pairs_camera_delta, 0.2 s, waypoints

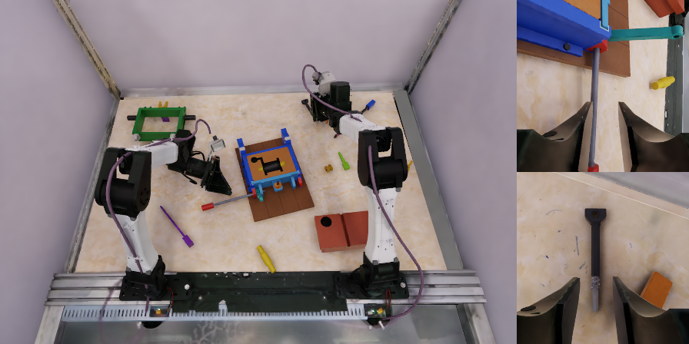R 213 -231 1153, -28 -44 85, 94 -33 13, 31. L -93 54 992, 93 28 22, 16 22 -96, 25. Camera 945, -3 -49 -87

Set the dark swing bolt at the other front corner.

R: position x=-4 y=+0 z=+7 rotation rx=-1.6 ry=+0.3 rz=-0.6 grip=+1 | L: position x=+0 y=+0 z=+0 rotation rx=+0.1 ry=+0.1 rz=+0.0 grip=+1
